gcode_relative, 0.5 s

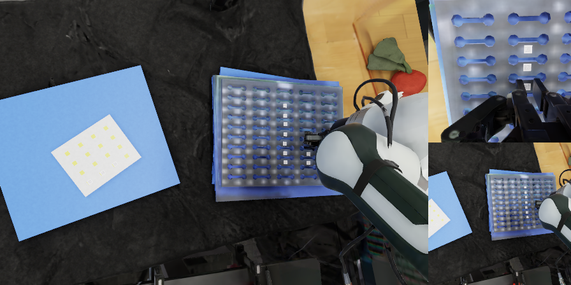R 529 -171 59, 0 0 -100, -5 100 1, 12. Camera 448 238 720, 10 -25 -96, 5 -96 26

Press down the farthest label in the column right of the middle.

G91 G1 X2.1 Y0.0 Z2.6 A0.0 B0.0 C0.0 S14.9
